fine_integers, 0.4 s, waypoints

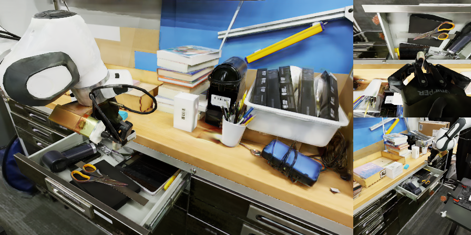R 510 2 392, 33 1 -95, -1 100 0, 21. Camera 175 -380 730, 76 45 -47, 52 -85 4
51014,231,39221,-153,28098,94,2113

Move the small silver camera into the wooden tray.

61123,11833,47766,-771,27997,166,14
